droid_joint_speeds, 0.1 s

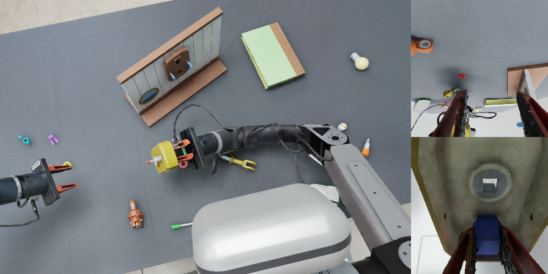R joints 2 168 -101 112 -57 23, 353 106 232, -18 81 56, -98 -9 -19, 18. L joints -26 100 -73 -26 52 -113, 380 381 160, 17 -59 -79, 98 20 6, 41. Camera 164 69 1029, 26 -7 -96, -25 -97 0

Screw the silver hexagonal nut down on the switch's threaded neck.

[0.00, 0.00, 0.00, 0.00, 0.00, 0.00, 1.00, 0.03, 0.14, -0.52, 0.36, 0.38, -0.06, 0.55]
